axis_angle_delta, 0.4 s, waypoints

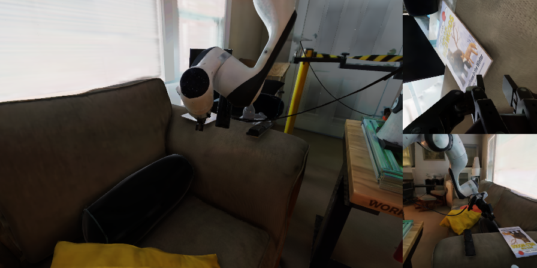R 627 171 494, 39 -75 -54, -19 51 -84, 29. Camera 235 795 756, 49 -77 -41, -84 -54 1

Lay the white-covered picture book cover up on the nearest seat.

position: 1.6 0.5 -0.9; rotation: -0.79 -0.59 0.16 3.5; gripper: 2.9
